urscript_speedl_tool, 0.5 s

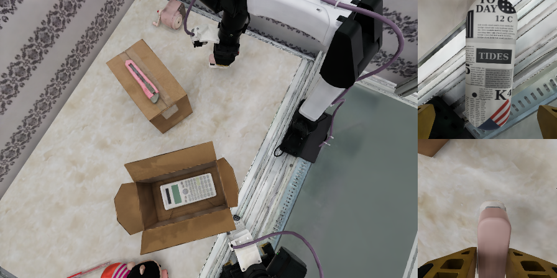R 25 619 383, -17 98 -8, 4 9 100, 21. L 89 674 -188, -9 98 17, 90 1 43, 81. Camera 767, -2 98 21, 100 2 0

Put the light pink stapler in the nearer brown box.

speedl(in_tool([0.014, -0.110, -0.049, 0.08, 0.03, -0.03]), a=5) # right
rq_move(255) # right
speedl(in_tool([0.000, 0.000, 0.000, 0.00, 0.00, 0.00]), a=5) # left
rq_move(30) # left
